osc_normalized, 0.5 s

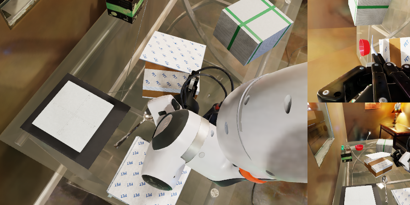R 552 36 170, 90 -37 -24, -22 9 -97, 3. Camera 151 201 801, 45 -6 -89, -3 -100 6

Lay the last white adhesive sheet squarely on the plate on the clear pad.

[-0.002, 0.007, 0.000, 0.000, 0.000, 0.000, 1.00]
